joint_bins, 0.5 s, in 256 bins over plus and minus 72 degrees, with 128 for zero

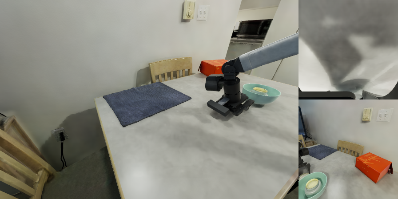R joints 18 139 106 -70 25 -65, 407 16 19, -7 -47 -88, 100 -9 -3, 62. Camera 183 636 351, 76 -40 -51, -48 -88 -3

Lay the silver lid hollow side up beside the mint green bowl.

128 128 128 128 128 128 207
